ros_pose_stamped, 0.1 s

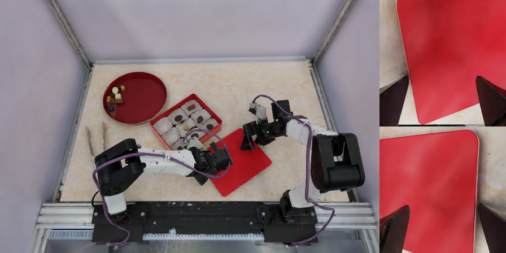R 275 -199 36, 24 58 -78, 49 -76 -41, 88. L 169 -50 34, 48 -14 -87, 50 -77 40, 89. Camera -158 16 959, 49 3 -87, 1 -100 -3
right_pose: {position: {x: 0.2746, y: -0.1990, z: 0.0357}, orientation: {x: -0.919, y: -0.212, z: -0.193, w: 0.270}}
right_gripper: {position: 0.0885}
left_pose: {position: {x: 0.1690, y: -0.0496, z: 0.0337}, orientation: {x: 0.917, y: 0.305, z: 0.211, w: 0.148}}
left_gripper: {position: 0.0889}

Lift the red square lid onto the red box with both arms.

right_pose: {position: {x: 0.2619, y: -0.1869, z: 0.0335}, orientation: {x: -0.922, y: -0.209, z: -0.180, w: 0.271}}
right_gripper: {position: 0.0890}
left_pose: {position: {x: 0.1802, y: -0.0646, z: 0.0318}, orientation: {x: 0.915, y: 0.303, z: 0.216, w: 0.158}}
left_gripper: {position: 0.0892}
